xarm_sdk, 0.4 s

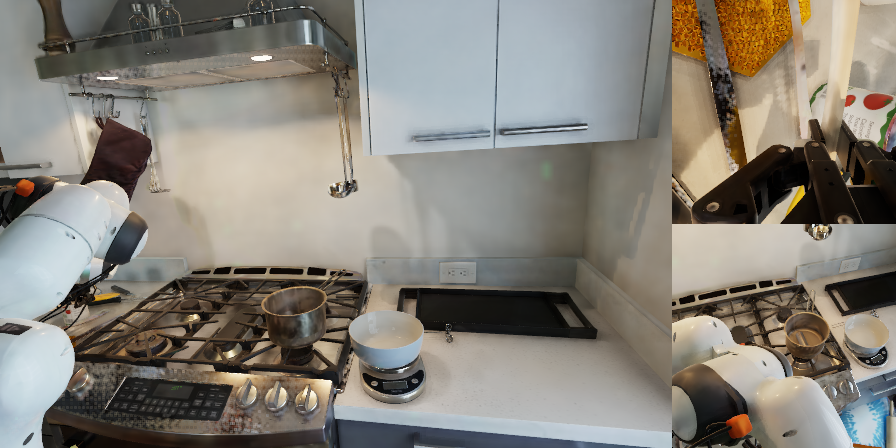R 326 787 109, -7 59 -80, -7 80 60, 16. Camera -12 -566 587, 75 61 -25, 61 -79 -8
arm.set_servo_cartesian([325.9, 786.5, 109.5, 143.2, -1.0, -174.5])
arm.set_gripper_position(154)

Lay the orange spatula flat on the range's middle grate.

arm.set_servo_cartesian([326.1, 789.5, 109.9, 143.0, -0.8, -174.8])
arm.set_gripper_position(0)
